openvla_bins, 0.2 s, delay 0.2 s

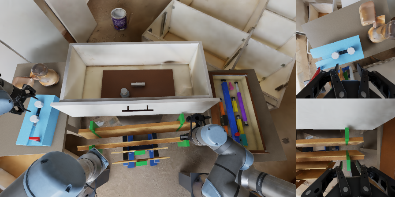R 222 208 822, -3 27 96, 100 -7 5, 52. L -590 31 771, -2 37 93, 31 -88 35, 66. Camera 1476, 2 -37 -93

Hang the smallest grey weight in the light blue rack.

128 128 128 128 128 128 151 160 107 114 126 146 173 192
